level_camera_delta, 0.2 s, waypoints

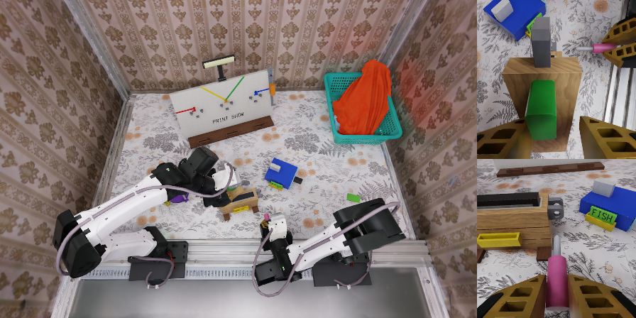R 80 883 254, -24 41 88, 97 3 25, 15. L -56 783 320, 57 81 11, 25 -5 -97, 35. Camera 949, -2 87 49, 100 3 0

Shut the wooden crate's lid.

R501499500502499498485 L541504521510498486501
